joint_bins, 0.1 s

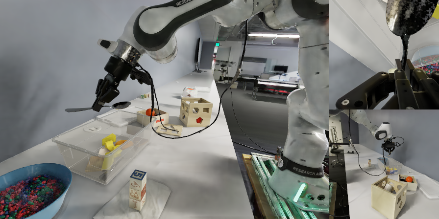R joints 2 14 11 -108 20 147 -54, 695 192 193, 37 33 -87, -78 62 -10, 10. Camera 365 617 354, 23 -93 -30, -96 -26 8

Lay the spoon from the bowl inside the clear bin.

123 140 131 134 129 121 101 0
